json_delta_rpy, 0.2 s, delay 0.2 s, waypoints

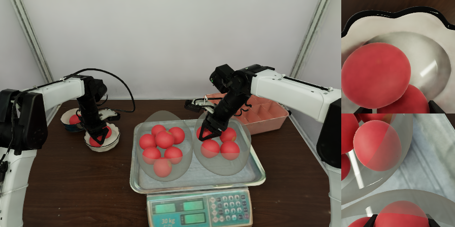R 349 -102 150, -1 49 -87, 92 -34 -20, 51. L 438 297 42, -1 0 -100, -75 -66 1, 64. Camera -162 14 657, 77 -1 -64, -1 -100 0

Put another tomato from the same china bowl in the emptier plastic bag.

{"right": {"position": {"x": -2.0, "y": -0.9, "z": -6.0}, "rotation": {"roll": -1.2, "pitch": 0.4, "yaw": -0.5}, "grip": 0.51}, "left": {"position": {"x": -5.3, "y": -0.1, "z": -7.1}, "rotation": {"roll": 0.3, "pitch": 1.2, "yaw": -0.5}, "grip": 0.60}}
